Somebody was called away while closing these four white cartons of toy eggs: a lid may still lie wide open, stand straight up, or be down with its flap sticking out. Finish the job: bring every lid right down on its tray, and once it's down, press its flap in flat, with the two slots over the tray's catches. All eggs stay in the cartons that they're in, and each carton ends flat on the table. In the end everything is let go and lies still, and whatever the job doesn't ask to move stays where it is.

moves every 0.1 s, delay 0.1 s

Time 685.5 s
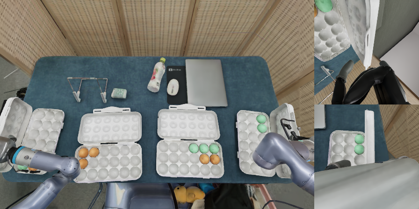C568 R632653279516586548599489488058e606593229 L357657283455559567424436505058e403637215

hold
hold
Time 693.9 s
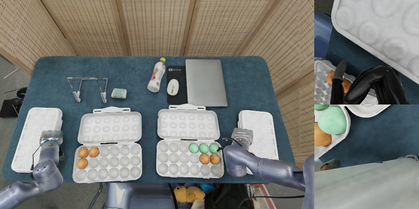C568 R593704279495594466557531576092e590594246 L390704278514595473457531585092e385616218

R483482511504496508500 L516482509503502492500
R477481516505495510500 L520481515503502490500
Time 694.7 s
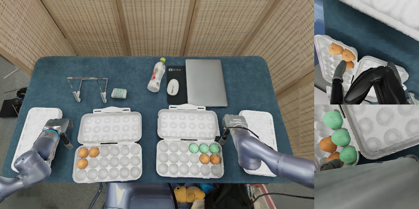C568 R577694294474593474539535585092e595585244 L404695291538590479470533589092e383610220

R475498527505495511486 L522498528504502489487e504496511
R474500527504495511486 L523499529504503488487
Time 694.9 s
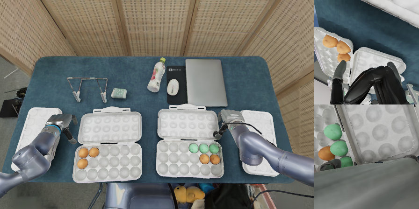C568 R573693300468592477534534588089e595585243 L409694296545588481473533590088e383609221

R475501527504495511500 L522500528504503489500
R474501528504495511489 L521501528504502489489
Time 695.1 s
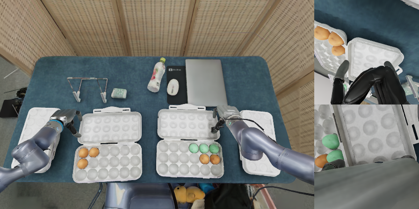C568 R568693306462590478529534590079e594587244 L413694302551584482478533592080e384609224

R473502527504495511489 L524503528504502488489
R473502527505495512500 L523503528504502488500
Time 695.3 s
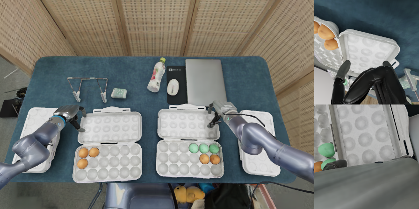C568 R564694311456588479523533591070e594590244 L417695308557580484482532593071e386610226

R472503526505495512500 L524505526504503489500
R474505525504495511500 L524505526504502489500
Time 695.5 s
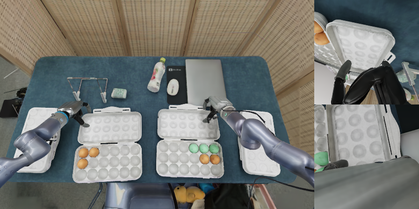C568 R559694317450584481518531593067e592594245 L421696313563576485486531594069e388610229

R475505523504495510500 L522505523503502490500
R480502514502497507500 L515503516502501493500
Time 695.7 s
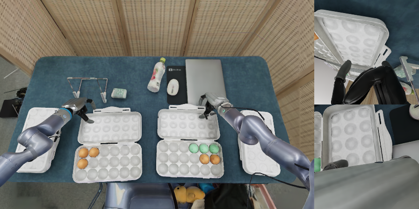C568 R555695323444581482513530595067e590597246 L425697318568572485489529595069e391611232

R483504509501498505500 L513503513502501495500
R484505510502498504500 L514505511502501495500
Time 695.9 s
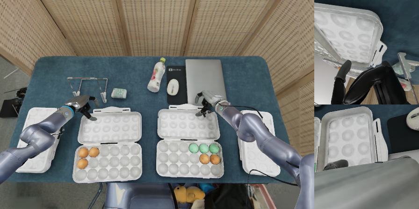C568 R551696325441579482510529595067e587600247 L428698321571569486491529595069e393610236

R484507507501498504500 L515504510502501495500
R486504507501498504500 L512503508501501497500
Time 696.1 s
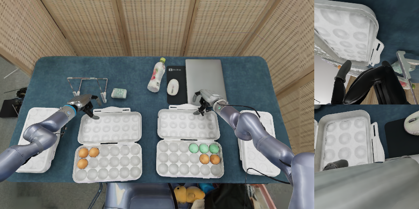C568 R549697327439578483508528596067e585603248 L430699323573566486493528596069e395610238

R489503506501498503500 L509502507501501498500
R490503504501498502500 L507501506501501498500
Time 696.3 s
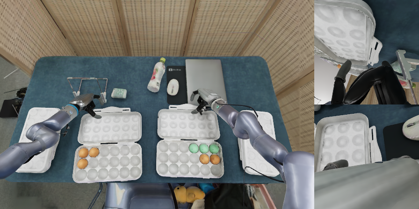C568 R547698329438576483506527596067e582604249 L432700324575565486494527596069e397608241

R491503503501499502500 L506501505501501498500
R491503503501499502500 L506501506501501498500
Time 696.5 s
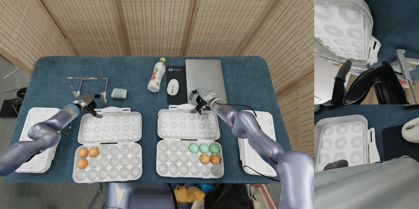C568 R546699330437576483505527596067e581606249 L433700325576564487494527596069e399607243

R492502504501499502500 L506501506501501498500
R492501503500499502500 L506501505
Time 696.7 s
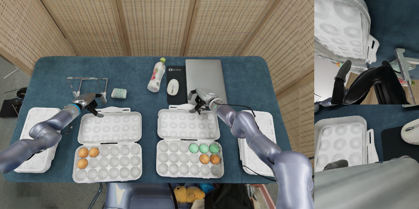C568 R545700330436575483505526596067e580607249 L434701326577562488493527596069e401605246

R494501501 L505501502e503503501
R496500500 L504501500
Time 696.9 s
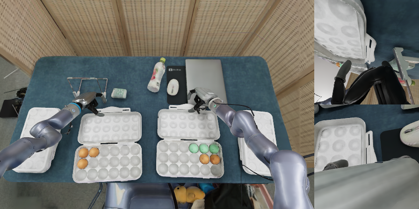C568 R544700331436575483504526596067e578608250 L435701327577563487495526596069e403605247

R497500500
R497500500
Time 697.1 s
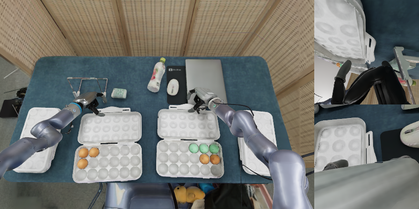C568 R544700331436575483504526596067e578608250 L435701327577563487495526596069e403605247

R497500500
R497500500
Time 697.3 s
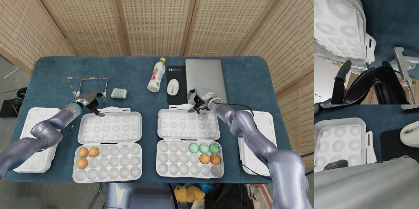C568 R544700331436574482504526596067e578608250 L435701327577563487495526596069e403606247

R498500500
hold
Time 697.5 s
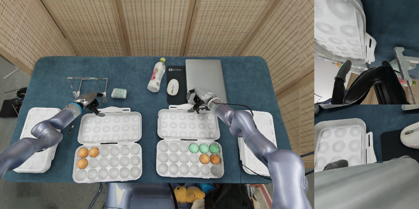C568 R543700331435574482504526596067e578608250 L436701327577563487495526596069e403606247

hold
R493507498 L508506499
R486515496 L516512498
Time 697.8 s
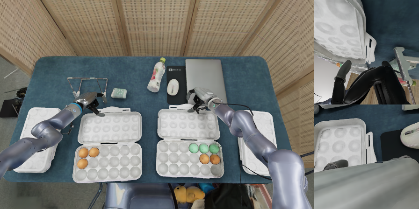C568 R543700331436574482504526596067e577609250 L436701327576563487495526596069e403607247

R485516495500500501494 L519514496500500498492
R490514497500500500494 L515512496500499498492
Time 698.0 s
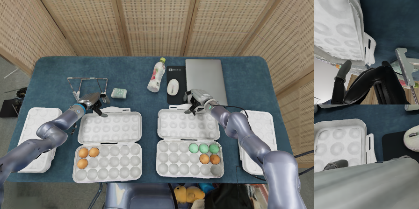C568 R539703330435574482503526596066e575611249 L439704326576563486496526597067e403611245

R495511498500501500478 L510510497500499499477
R493508498500500500480 L509508497499499499480
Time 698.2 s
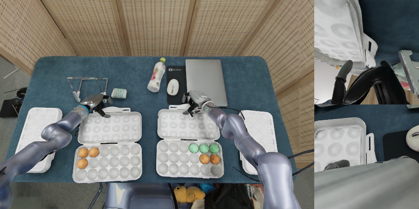C568 R537706329435574482503526596055e574614249 L442706326577563487496525597055e404615243

R499503500500500500475 L504503498499500500475
R502499501500500500482 L500499500500500500481
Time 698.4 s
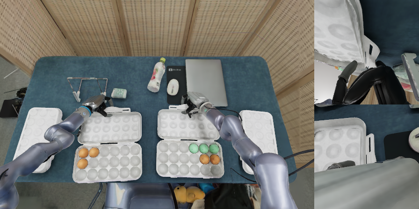C568 R536707329435574482503526596034e573615248 L443707325577562487496526596034e404617242

R503497501500500500476 L497498500500500500474
R503496501501500500482 L497497500500500500481
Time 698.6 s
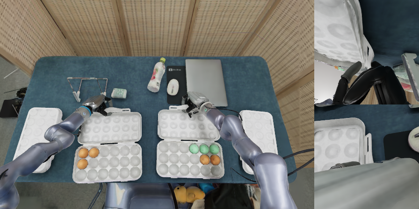C568 R536707329435574482503526596016e573615249 L443707325577562487495526596011e404617242

R502488502500500500493 L499488501
R503481503 L501480503
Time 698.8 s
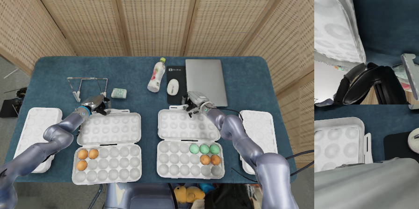C568 R536706329435574482503526597003e574614249 L443706325577562487495526596002e403616242

R504470501 L500469501
R502462498 L500461498
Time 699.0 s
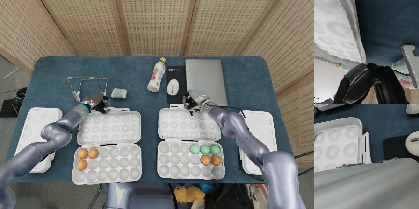C568 R536701329435574482503526596000e577610249 L443701326577562487496526596002e401616240

R503455493 L500454492
R503452487 L500450486
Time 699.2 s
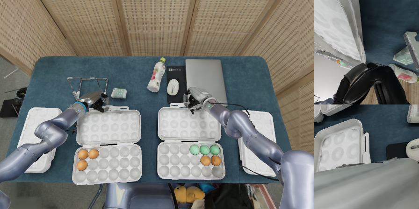C568 R536693328435574481502527596000e583602249 L443693325577562487495526596002e396614237

R503453479 L500451478e474472484
R503455474 L500454472e475469483
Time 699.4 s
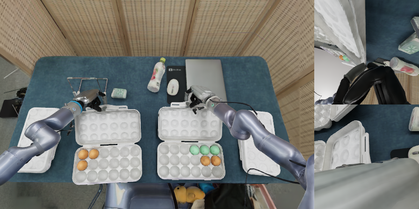C568 R536683324435574481502527596000e589595247 L443683321578561487495527596002e391610234

R502460468e522462483 L500460465500502502500
R502464464e520465481 L500464461
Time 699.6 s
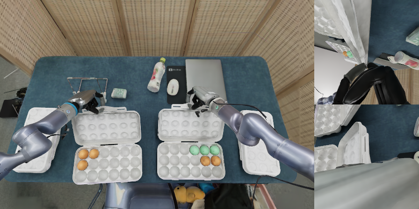C568 R536674318434573482503527596000e594587244 L444674315578561487495527596002e386604230

R503475464500499498500 L499474462
R504483469 L499482465
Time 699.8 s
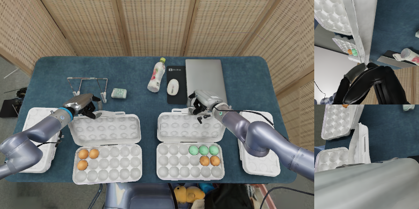C568 R535667310434573481502527596000e598580240 L444667307578561487495527596002e382600225

R503486470 L499485467
R502489468 L500490465
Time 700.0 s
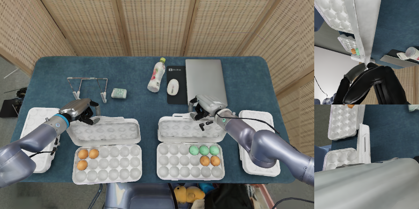C568 R535664303435573481503527596000e601577236 L444664300578562487496527596002e380598220

R502493467 L501493464499500501500
R502495468 L501495464
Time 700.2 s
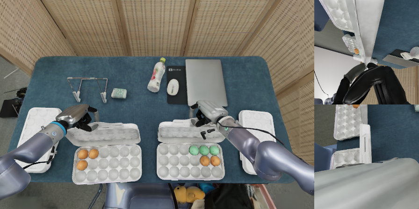C568 R535662296435573481503527596000e604576232 L444661294577562487495527596002e378597215

R502498469504495499514 L501499464504507500514
R502501469508489500508 L501502465509513500508
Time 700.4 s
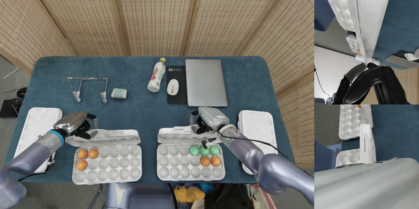C568 R535661290435574481501526597002e607577228 L445660286577562486497526597002e376597209

R501504468511486501500 L501505465510514499500e496497451
R499506467512485501500 L504506466510514498500e500495454
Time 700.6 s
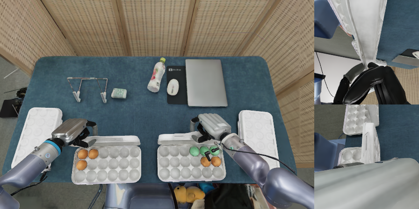C568 R536661283437575480492519598008e611581220 L444661280575564483507518598005e375597199

R497509467511485501500 L504510466510515499500
R497510469511485501500 L503511467510515499500
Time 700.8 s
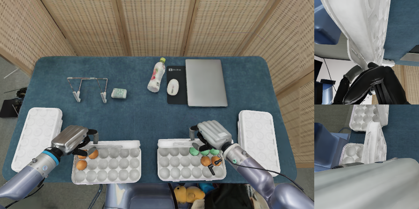C568 R535663276439577480481511598007e614588208 L445663273573565480518511598005e376596190

R498513471511485499510 L503514470510514500510
R499515473511486498510 L503515472511513501510
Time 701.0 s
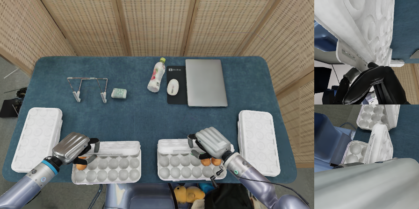C568 R534665270441578479470503595008e614595197 L446665267570567477529503596006e377596183

R497517478512488496524 L505517476511512503525
R497519481513489493522 L506519480512511505523
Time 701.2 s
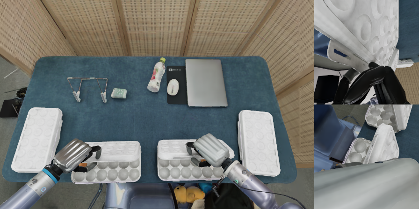C568 R534668265445581481461495592015e612602187 L446668261566571476538496592014e378598178

R494523481513489493530 L508523481512511506531
R493527481512490493523 L509527480512511507523
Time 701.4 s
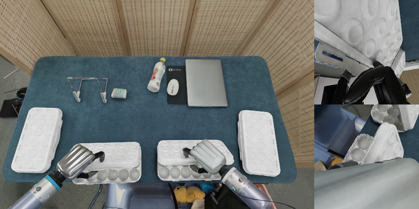C568 R533673261451586485452489587033e607610179 L447673257560576477547489588033e381602174

R493528483510491494530 L510528482511509506530
R494525486509493495522 L509525485508507504522
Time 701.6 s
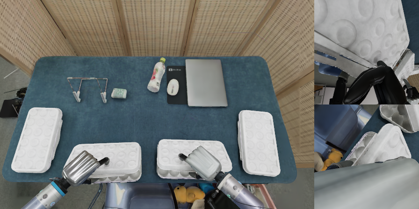C568 R531679257457590489445484582052e601616172 L449679253554582480554485583051e383606171

R495521488507494496511e471521481 L508520488506506503512
R497511493503497498500 L505511494504503501505
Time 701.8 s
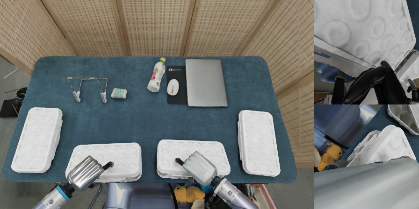C568 R530684254461592493440481578065e595621168 L450684251550585482559482579063e386610169

R499510497503498498521 L504509496503503501521e509511495
R499512497504497497520 L504511496504503502521
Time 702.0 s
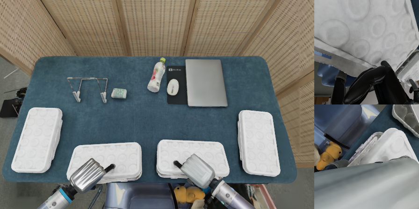C568 R529686253463593494438480576070e592624166 L451686249549586483561481577069e387612168

R499512496503498498510 L503511498504503502511
R499509497502498499500 L503509498503502501500
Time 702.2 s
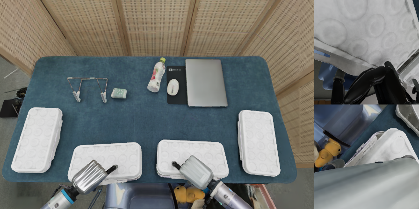C568 R529688253464593496436479574082e590625165 L451688249547587485563480575082e389615167

R499508498502498499500 L503507498502502501500
R499507499502499499500 L504506497502502500500
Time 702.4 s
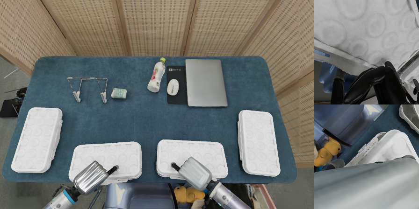C568 R528690252465594497434478572082e588627165 L452690248546588486564479574082e390616167

R500507498502499499500 L503506498502502501500
R500507498502499498500 L503506498502502501500
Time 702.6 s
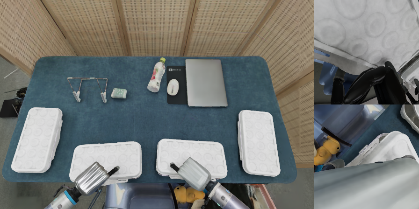C568 R528691252466594498433478571082e587628165 L452692248545588486565478573082e391617167

R500506499501499499500 L503505498
R500504499 L502503499
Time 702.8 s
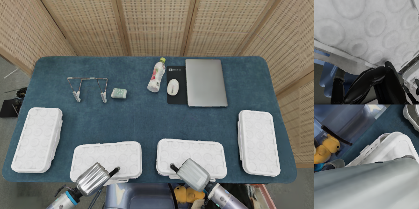C568 R528693251467594499433477570082e586628165 L452693248544589487566478572082e391618167

hold
hold
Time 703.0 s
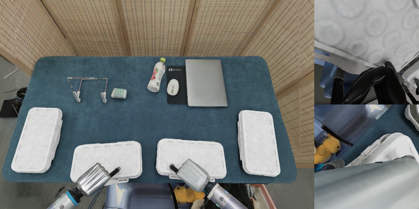C568 R528693251467594499432478570082e585628165 L453693247544589487566478571082e392619167

hold
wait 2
R504499491501497496508 L498499490501504504508
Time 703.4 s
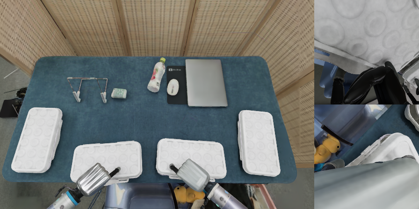C568 R528693251467594499432477570082e586628165 L453693247544589487566478571082e392619167

R508499481501494493508 L494498481502507507508
R516499479501491489511 L487498481501509511510
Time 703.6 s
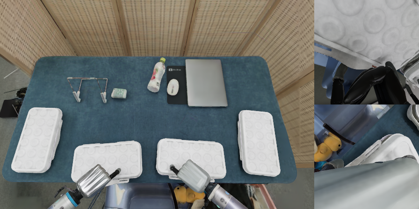C568 R529693249470596499430479568085e587627164 L452693245540591487570479569086e391617166

R522499483502490486509 L481498485501510513508
R525498491502489485506 L480497491502511515506
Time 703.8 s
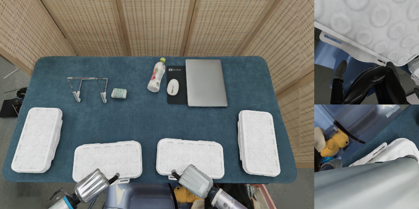C568 R532693245479598498424484563091e590623163 L449693241532594485576484564090e388612166

R525498495502489486500 L480497496502512515500
R524498499503488485500 L481497500502512514500
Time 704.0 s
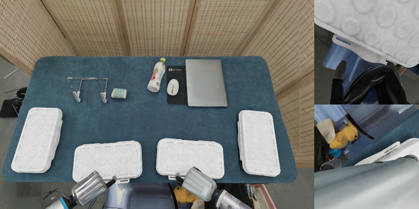C568 R537692243489599498418492556092e595618165 L446692240521597484582492557091e385607168

R523499500502488485500 L481498501502512515500
R521499502503488485500 L484498502502512515500
